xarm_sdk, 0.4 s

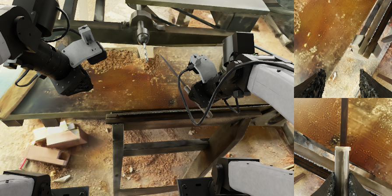R 255 -187 93, 41 29 -87, 48 -87 -6, 15. L 253 113 176, 29 -37 -88, -86 -50 -7, 41. Camera -86 5 585, 57 -9 -82, -8 -100 5
right.set_servo_cartesian([254.6, -187.4, 93.4, -175.7, -29.7, 26.7])
right.set_gripper_position(138)
left.set_servo_cartesian([253.2, 112.5, 176.2, -175.4, -27.7, -62.2])
left.set_gripper_position(370)

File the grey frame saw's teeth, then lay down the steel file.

right.set_servo_cartesian([279.4, -126.1, 88.1, -176.2, -32.2, 30.3])
right.set_gripper_position(0)
left.set_servo_cartesian([215.3, 173.7, 221.3, -180.4, -25.6, -45.7])
left.set_gripper_position(463)
